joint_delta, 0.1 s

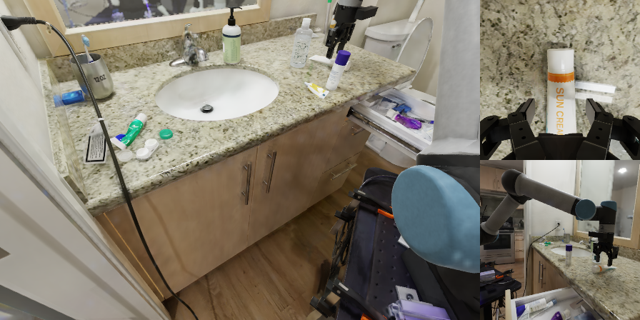R joints -186 -44 65 -111 -90 133, 779 46 48, 0 0 -100, -65 76 0, 62. Camera -130 425 377, 70 -3 -71, -1 -100 3

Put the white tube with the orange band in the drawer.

R501515512473500501501
